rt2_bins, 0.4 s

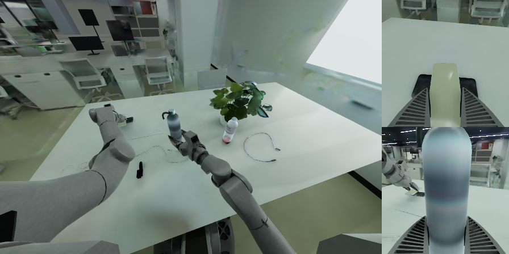R 466 104 154, 78 57 -26, 59 -81 0, 69. L 711 575 53, 67 33 -67, 44 -90 0, 58. Base. Camera 58 21 629, 70 -1 -71, -2 -100 0

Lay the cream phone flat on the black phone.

0 128 128 128 128 128 128 195 148 138 112 128 127 127 218 128 128 128
